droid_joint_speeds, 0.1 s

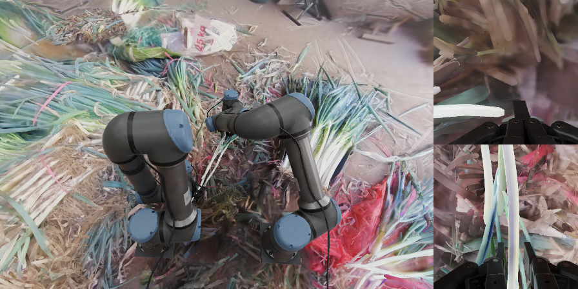R joints -60 -136 -89 -52 100 -124, 613 -14 108, -18 9 -98, 46 89 0, 22. L joints -84 -110 -162 -8 91 120, 191 161 90, -19 0 -98, -89 42 17, 1. Camera -196 -19 1244, 55 4 -83, 5 -100 -1

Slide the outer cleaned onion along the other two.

[0.00, -0.02, 0.00, 0.02, 0.00, 0.00, 0.75, -0.01, -0.07, -0.01, 0.08, 0.00, -0.01, 1.00]
